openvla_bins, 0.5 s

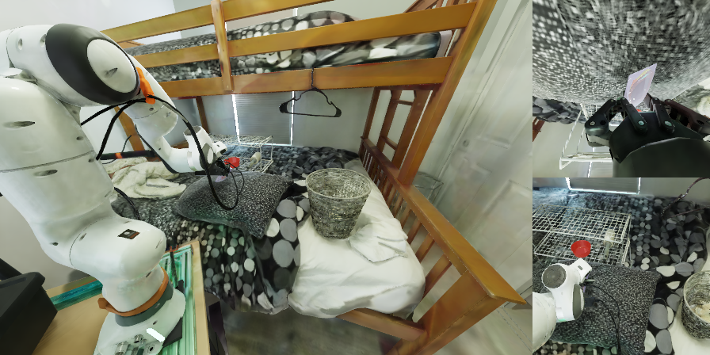R -251 -17 911, 12 50 86, -99 -1 14, 42. Camera 620, -5 -87 -48

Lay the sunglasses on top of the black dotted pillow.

128 134 131 128 128 129 4
